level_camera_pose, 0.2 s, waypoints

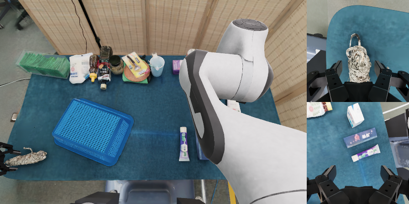R 202 577 207, 0 97 -23, -33 -21 -92, 85. L -640 815 35, 35 94 -7, -18 14 97, 62. Camera 850, 0 93 38, 100 0 0
R550644302500597477467479408085 L340704259535594493482514597062

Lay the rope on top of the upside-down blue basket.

L340704259535594493482514597022
